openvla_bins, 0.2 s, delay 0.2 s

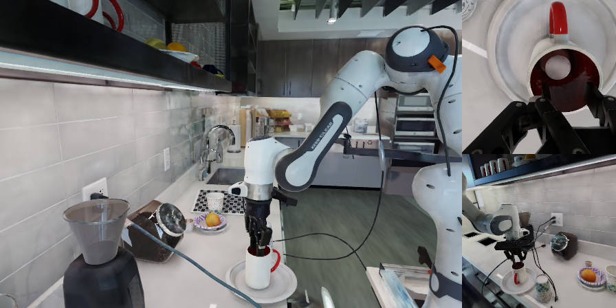R 79 292 850, -1 98 18, 37 17 -91, 42. Camera 575, 0 -98 -20

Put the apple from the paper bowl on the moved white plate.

129 106 124 130 127 128 121
